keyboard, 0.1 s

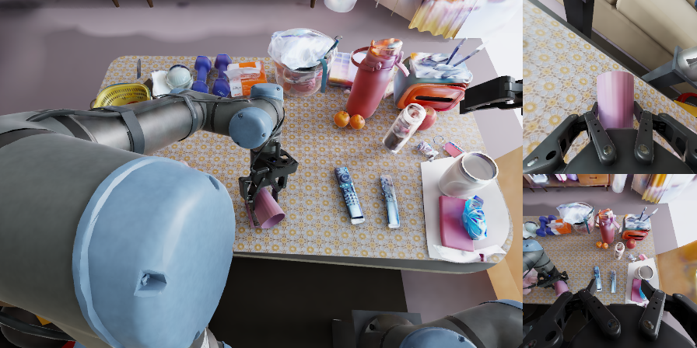R 353 345 280, 1 90 44, 100 1 -4, 88. L -13 717 260, -4 82 -57, -85 -33 -41, 68. Camera 757, -2 90 44, 100 3 0

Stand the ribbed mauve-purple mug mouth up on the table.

L> f3 x40
